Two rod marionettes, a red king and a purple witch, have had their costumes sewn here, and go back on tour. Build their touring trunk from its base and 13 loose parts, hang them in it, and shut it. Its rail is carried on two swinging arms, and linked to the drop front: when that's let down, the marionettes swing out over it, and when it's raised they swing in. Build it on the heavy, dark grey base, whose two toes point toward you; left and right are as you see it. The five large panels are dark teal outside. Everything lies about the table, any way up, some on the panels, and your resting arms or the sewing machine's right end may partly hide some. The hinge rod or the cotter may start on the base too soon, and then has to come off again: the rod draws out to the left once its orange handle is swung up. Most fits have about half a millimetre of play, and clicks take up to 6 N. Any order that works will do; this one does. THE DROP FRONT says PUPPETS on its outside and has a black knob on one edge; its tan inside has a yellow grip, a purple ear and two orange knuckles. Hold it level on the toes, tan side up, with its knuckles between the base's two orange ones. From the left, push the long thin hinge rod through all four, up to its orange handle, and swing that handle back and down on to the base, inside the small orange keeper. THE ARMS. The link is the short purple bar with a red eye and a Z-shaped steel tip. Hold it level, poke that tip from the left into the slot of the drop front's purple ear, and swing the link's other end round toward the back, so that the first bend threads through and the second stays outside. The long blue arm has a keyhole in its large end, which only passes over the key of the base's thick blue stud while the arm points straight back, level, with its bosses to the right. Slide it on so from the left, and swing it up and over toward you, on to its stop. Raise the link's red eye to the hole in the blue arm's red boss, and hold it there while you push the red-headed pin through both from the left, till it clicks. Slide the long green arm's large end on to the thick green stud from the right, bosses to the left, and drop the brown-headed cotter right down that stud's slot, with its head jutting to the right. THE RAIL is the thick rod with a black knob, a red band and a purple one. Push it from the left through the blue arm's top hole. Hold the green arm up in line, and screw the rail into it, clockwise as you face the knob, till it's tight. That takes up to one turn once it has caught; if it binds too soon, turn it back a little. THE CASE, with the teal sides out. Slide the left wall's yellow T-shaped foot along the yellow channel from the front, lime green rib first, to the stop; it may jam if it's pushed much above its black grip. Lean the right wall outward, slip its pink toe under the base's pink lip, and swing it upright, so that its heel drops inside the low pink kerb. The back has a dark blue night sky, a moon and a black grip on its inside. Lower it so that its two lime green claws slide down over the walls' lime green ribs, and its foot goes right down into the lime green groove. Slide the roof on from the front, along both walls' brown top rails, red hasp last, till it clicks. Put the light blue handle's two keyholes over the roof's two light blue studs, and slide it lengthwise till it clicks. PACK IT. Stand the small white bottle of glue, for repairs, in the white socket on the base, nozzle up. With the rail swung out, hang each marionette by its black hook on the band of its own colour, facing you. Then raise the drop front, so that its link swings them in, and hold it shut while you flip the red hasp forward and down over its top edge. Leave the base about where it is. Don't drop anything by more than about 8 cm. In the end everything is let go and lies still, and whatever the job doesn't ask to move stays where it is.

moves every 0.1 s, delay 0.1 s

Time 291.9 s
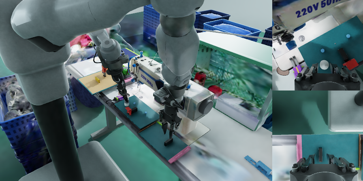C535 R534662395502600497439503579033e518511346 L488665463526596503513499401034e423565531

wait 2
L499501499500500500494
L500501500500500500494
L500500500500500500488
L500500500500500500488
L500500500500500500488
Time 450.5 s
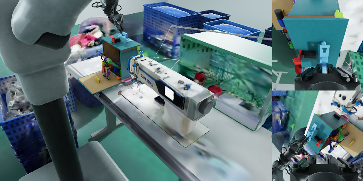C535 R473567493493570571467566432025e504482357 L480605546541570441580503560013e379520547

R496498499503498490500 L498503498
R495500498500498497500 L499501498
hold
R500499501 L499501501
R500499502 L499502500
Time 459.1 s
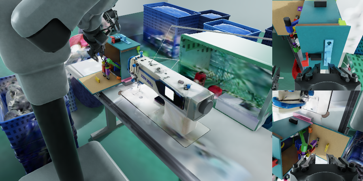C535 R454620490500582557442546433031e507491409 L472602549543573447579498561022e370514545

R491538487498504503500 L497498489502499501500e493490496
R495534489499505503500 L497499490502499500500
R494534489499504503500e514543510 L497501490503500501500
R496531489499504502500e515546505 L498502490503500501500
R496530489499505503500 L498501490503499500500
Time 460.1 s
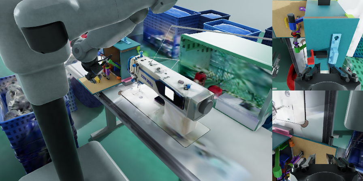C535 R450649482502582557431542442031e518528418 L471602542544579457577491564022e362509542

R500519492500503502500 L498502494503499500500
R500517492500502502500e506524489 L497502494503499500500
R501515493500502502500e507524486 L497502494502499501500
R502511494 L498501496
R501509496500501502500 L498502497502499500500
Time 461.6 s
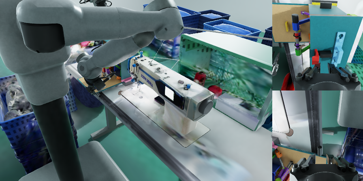C535 R449663477494581559424535445031e523546408 L470603537543585470574486565022e358505540

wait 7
R500508505
R500514509500500499500
R499514509
R496511507
R497510507e498516499
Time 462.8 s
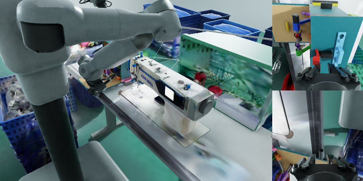C535 R450667479496581559425536445031e522549410 L469603537543585470574486565022e358505540

R497509507e499517497
R498507505500501500500
R499505504
R498505503
R498503503
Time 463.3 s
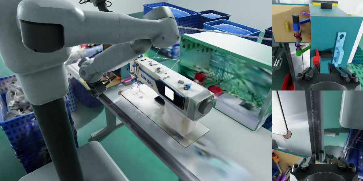C535 R449671482496581559425536445031e522553410 L469603537543585470574486565022e358505540

R498503503e500510496
R497504504e500511496
R498504503
R499502501
hold
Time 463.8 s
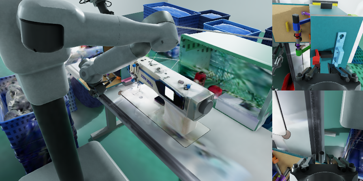C535 R449673483496581559425536445031e521557409 L469603537543585470574486565022e358505540

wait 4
R499500500500500499494 L500500500500500500494
R499500501500500499494 L500500500500500500494
R498499501501500500488 L500500500500500500489
R499500500500500500488 L500500500500500500490
R500500500500500500488 L500500500500500500492
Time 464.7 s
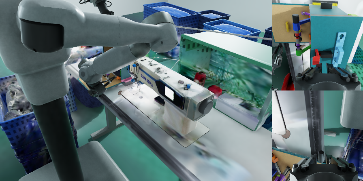C535 R449673484497581559425537445021e521557410 L469603537543585470574486565012e358505540

R501500500500500500490 L500500500500500500494
R501500500500500500492 L500500500500500500495
R500500500500500500492
R500500500500500500495
R500500500500500500495
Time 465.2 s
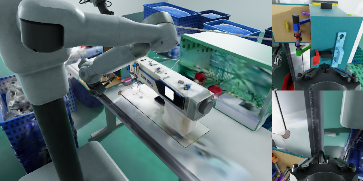C535 R449673483497581559425537445014e521557410 L469603537543585470574486565000e358505540

R500500500500500500504
L500500500500500500504
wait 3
R500497500
R500494500
R500487500
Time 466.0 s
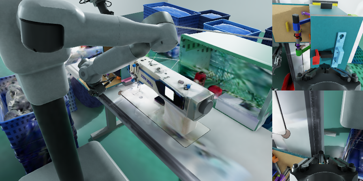C535 R449672483497581559425537445014e521556409 L469603537543585470574486565000e358505540

R500482500
R501477501
R501476501
R503475502
R504475503
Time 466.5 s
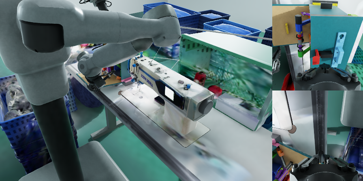C535 R449663484497581559425537445014e523551408 L469603537543585470574486565000e358505540

R505476504e502474500
R506476504e501472501
R507477505
R507477506
R508477507
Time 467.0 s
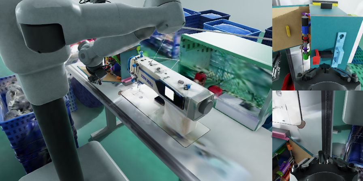C535 R452652485496581559425537445014e524539407 L469603537543585470574486565000e358505540

R510477507e499469498
R511478508e498467498
R512478509
R512480509
R513480510
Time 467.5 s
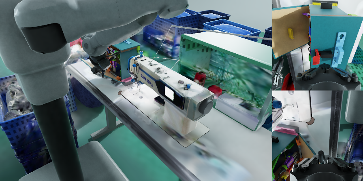C535 R456642489496581559425536445014e524527405 L469603537543585470574486565000e358505540

R514481511e496473494
R515481511e495472495
R517483512
R516484512
R517485512
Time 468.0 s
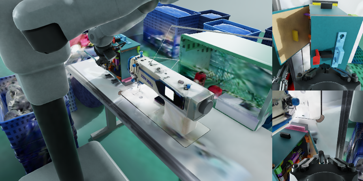C535 R462634493496581559425536445014e522517401 L469603537543585470574486565000e358505540

R519485513
R520486514e495481496
R520487515e494481497
R520489514
R520490514
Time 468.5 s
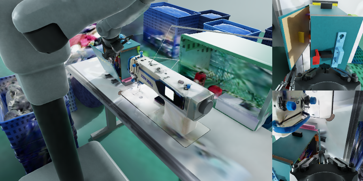C535 R470628499496581559425536445014e521510399 L469603537543585470574486565000e358505540

R520492514
R519493514
R514495510
R512496508
R510498507
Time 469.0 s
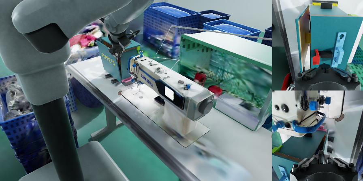C535 R477625505496581559425536445014e520507398 L469603537543585470574486565000e358505540

R511498507
R507498504
R505499504
R505499504
R507499504
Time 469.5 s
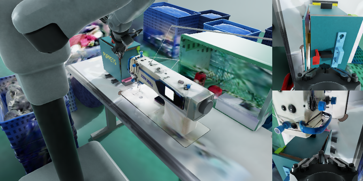C535 R480625507496581559425536445014e520507398 L469603537543585470574486565000e358505540

R505499503
R505499504
R506499504
R504499503
R502500501
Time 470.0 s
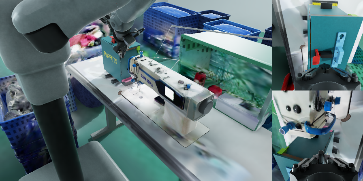C535 R482624508496581559425536445014e520507398 L469603537543585470574486565000e358505540

R501500501
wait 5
L500505500
L500511500
L499515499
L499516498
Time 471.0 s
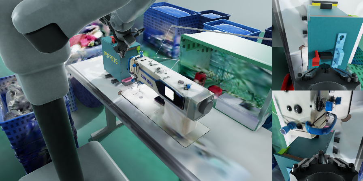C535 R482624509496581559425537445014e520507398 L470605537543585470574485565000e358505540

L496510497
L493504495
L491500493
L491498492
L489501491
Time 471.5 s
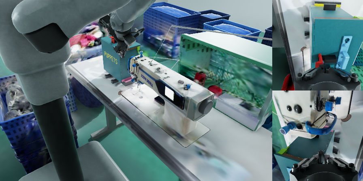C535 R482624509496581559425537445014e520507398 L467608536543585470574486565000e356507540

L490503491
L490505492
L492506493
L495505495
L496505496
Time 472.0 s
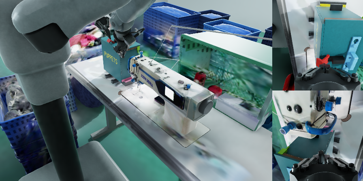C535 R482624509496581559425537445014e520507398 L463610532543585470574485565000e352508539

L496506497
L496506498
L497506498
L497506498
L497506498
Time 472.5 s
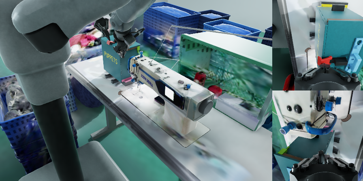C535 R482624509496581559425537445014e520507398 L462612532543585470574485565000e351509539

L498506498
L498506499
L498505499
L499503499
L499503499
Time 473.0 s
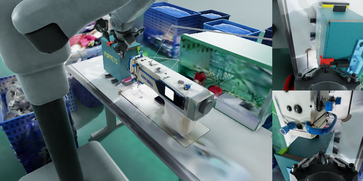C535 R482624509496581559425537445014e520507398 L461613531543585470574485565000e351510540

L499502499
L499502499
L499502499
L499502499
L499502500
L499502500
L499502500
L498502500
L498502500
L499502500
R500500500500500500514 L499502500
R500500500500500500514 L498502500
R500500500500500500511 L498502500
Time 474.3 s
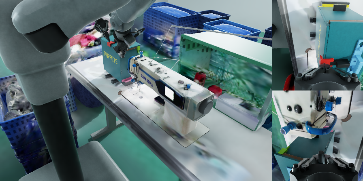C535 R482624509497581559425537445020e520507398 L462614531543585470574485565000e351510540

L499502500
L499502500
L498502500
L498502500
L498502500
L498502500
L499501500
L499501500
L498502500
L498502500
L499502500
L499502500
L498502500
L498502500
L498502500
L498502500
L499502500
R501488491 L492489505500500501530
R502476482 L486476509500500501530
R503468478 L486466514500499499524
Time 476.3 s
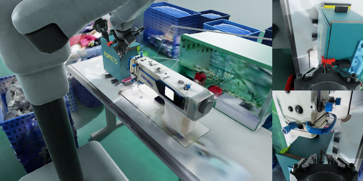C535 R482622507496581559425537445027e520505396 L459612532542586469575487565015e349510539

R503467478 L487464514501499499507
R502479486 L493478509
R502491495 L500490505
L500498502
L501498501
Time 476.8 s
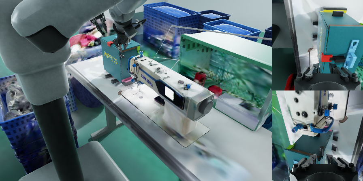C535 R484612500497580559425537445027e519499385 L455602535542586470574486565030e341510536

L501498501
L501498501
L501498501
hold
hold
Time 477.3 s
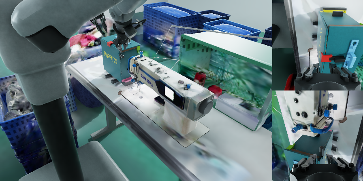C535 R484612500497580559425537445027e519499385 L455602535542586470574486566030e341510536

hold
hold
hold
hold
hold
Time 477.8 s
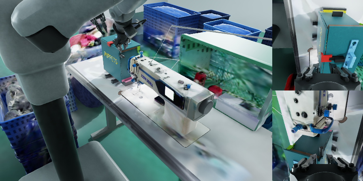C535 R484612500497581559425537445027e519499385 L455602535542586470574486566030e341510536

hold
hold
hold
hold
hold
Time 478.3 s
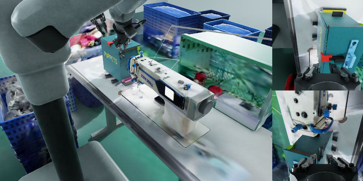C535 R484612500497581559425537445027e519499385 L455602535542586470574486566030e341510536

done
